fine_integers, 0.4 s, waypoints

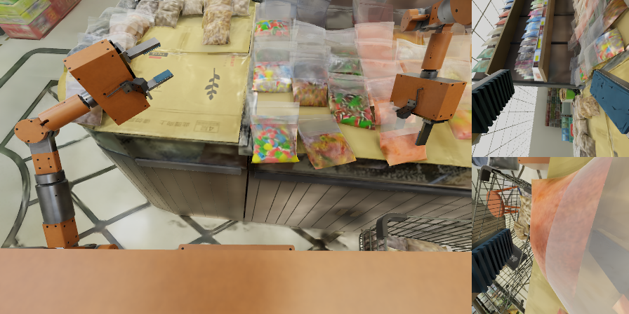R 463 -496 60, -49 -8 -87, 86 13 -49, 73. L 512 174 263, 62 -78 10, 6 -8 -99, 73. Base. Camera 63 0 575, 53 0 -85, 1 -100 0
46312,-49568,6048,-17919,-20945,5552,7258,51199,17438,26283,-6028,17255,-19158,7265,0,0,0

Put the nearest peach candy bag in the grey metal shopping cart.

45115,-49934,3864,-17903,-20952,5551,7118,51200,17444,26289,-6015,17231,-19165,7158,-1,0,3
